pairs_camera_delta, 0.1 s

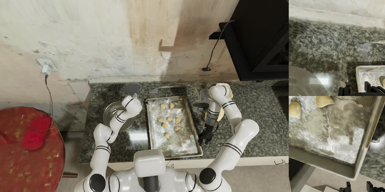R 339 270 967, -10 90 42, 93 -7 37, 37. L -13 46 1087, 14 3 99, 98 -13 -14, 37. Camera 1071, -1 -49 -87

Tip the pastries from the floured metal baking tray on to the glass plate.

R: position x=-4 y=+1 z=+5 rotation rx=-2.7 ry=+1.7 rz=+1.2 grip=-1 | L: position x=+15 y=+7 z=+3 rotation rx=-2.0 ry=+0.2 rz=-0.7 grip=-1
